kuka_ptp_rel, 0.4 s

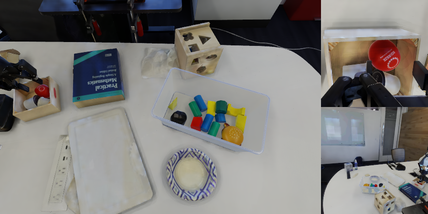R joints -39 52 8 -101 5 139 -58, 510 -260 79, -11 27 -96, -32 90 29, 58. Camera 868 215 598, -45 -2 -89, 0 100 -2

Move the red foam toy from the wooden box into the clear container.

PTP_REL {A1 0.15, A2 3.30, A3 0.02, A4 1.73, A5 -0.22, A6 1.51, A7 -0.05}
GRIP(58.2)
